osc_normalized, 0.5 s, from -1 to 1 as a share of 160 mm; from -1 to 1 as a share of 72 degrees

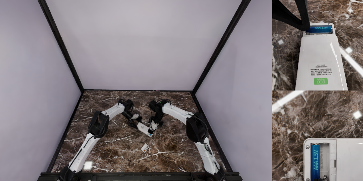R 314 -94 28, -31 24 -92, 54 84 4, 0. L 351 11 16, -47 -73 -51, -84 54 0, 54. Camera -88 60 874, 69 -2 -72, -1 -100 3

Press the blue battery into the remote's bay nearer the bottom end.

[0.060, 0.004, 0.130, 0.025, -0.045, -0.007, 1.00, -0.006, 0.003, -0.001, 0.000, 0.001, -0.003, 0.07]
